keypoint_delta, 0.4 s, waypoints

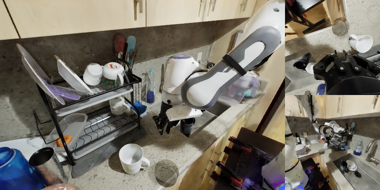R 94 475 461, -11 99 -4, -94 -12 -33, 30. Camera 790, -1 52 86, 100 2 0

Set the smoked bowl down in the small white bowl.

R436511375547491520540511511
